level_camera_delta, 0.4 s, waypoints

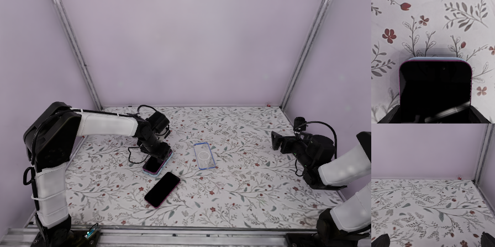R 408 519 543, -6 12 99, 100 1 6, 94. L -127 616 515, 14 95 29, 90 0 -44, 71. Camera 651, -1 65 76, 100 2 0

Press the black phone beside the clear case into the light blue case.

R500500500 L500500499500500500513
